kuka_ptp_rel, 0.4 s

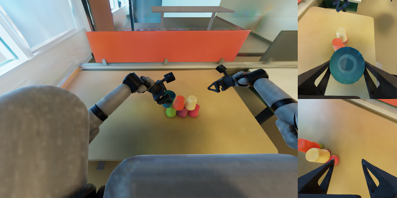R joints -22 46 -5 -84 15 37 -49, 631 -363 216, 55 37 -74, 56 -83 0, 75. L joints -20 31 -34 -121 3 49 -53, 499 -48 253, 13 -73 -67, -98 -18 1, 75. Torso joints 698. Base. Camera 64 61 683, 70 -1 -72, -1 -100 0

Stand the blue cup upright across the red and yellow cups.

R: PTP_REL {A1 -0.90, A2 -0.58, A3 -0.02, A4 2.08, A5 -0.90, A6 -1.00, A7 -0.93}
R: GRIP(76.1)
L: PTP_REL {A1 -0.71, A2 -0.93, A3 0.00, A4 1.41, A5 -0.27, A6 0.00, A7 -0.40}
L: GRIP(68.4)
